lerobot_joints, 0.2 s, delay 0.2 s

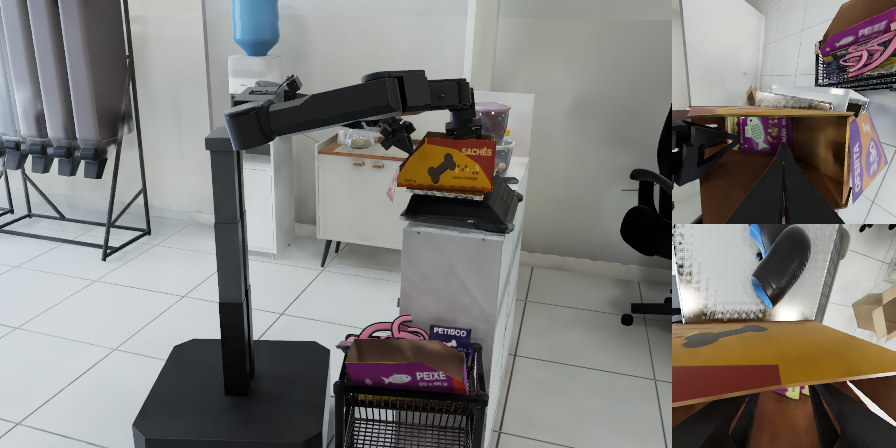R joints -104 11 109 -46 -95 49 71, 718 -62 201, 18 8 -98, 98 -14 17, 51. L joints 78 -19 -71 106 41 -21 -74, 566 -60 190, 61 -42 -67, -71 9 -70, 0. Torso joints 74. Base. Camera 418 -1935 659, -4 94 -34, 100 4 0
{"right_j1.pos": -104.4, "right_j2.pos": 10.8, "right_j3.pos": 109.3, "right_j4.pos": -45.5, "right_j5.pos": -95.2, "right_j6.pos": 48.6, "right_j7.pos": 70.8, "right_grip.pos": 51, "left_j1.pos": 77.7, "left_j2.pos": -18.5, "left_j3.pos": -71.4, "left_j4.pos": 106.2, "left_j5.pos": 40.6, "left_j6.pos": -20.9, "left_j7.pos": -74.0, "left_grip.pos": 0, "t1.pos": 74.5, "forward.pos": 0.0, "left.pos": 0.0, "turn_left.pos": 0.0}

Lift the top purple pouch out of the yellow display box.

{"right_j1.pos": -104.8, "right_j2.pos": 12.2, "right_j3.pos": 112.1, "right_j4.pos": -50.2, "right_j5.pos": -95.1, "right_j6.pos": 45.7, "right_j7.pos": 67.6, "right_grip.pos": 50, "left_j1.pos": 77.7, "left_j2.pos": -18.5, "left_j3.pos": -71.5, "left_j4.pos": 106.2, "left_j5.pos": 40.6, "left_j6.pos": -20.9, "left_j7.pos": -74.0, "left_grip.pos": 0, "t1.pos": 74.5, "forward.pos": 0.0, "left.pos": 0.0, "turn_left.pos": 0.0}
